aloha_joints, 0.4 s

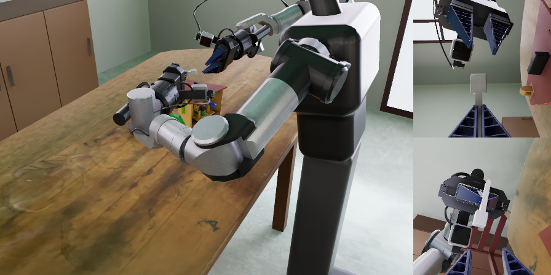R joints -61 -73 66 -111 -6 -33 44, 355 20 287, 15 99 -4, 36 -9 -93, 29. L joints -24 66 -20 -99 159 57 -87, 380 103 290, 12 -99 0, 0 0 -100, 5. Camera -241 1130 788, 40 -76 -51, -88 -47 0
[-0.412, 1.155, -0.346, -1.724, 2.772, 0.992, -1.511, 0.05, -1.065, -1.276, 1.150, -1.935, -0.112, -0.574, 0.777, 0.28]

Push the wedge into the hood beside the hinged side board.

[-0.409, 1.151, -0.339, -1.724, 2.764, 0.994, -1.519, 0.00, -1.088, -1.246, 1.204, -1.892, -0.213, -0.621, 0.963, 0.27]
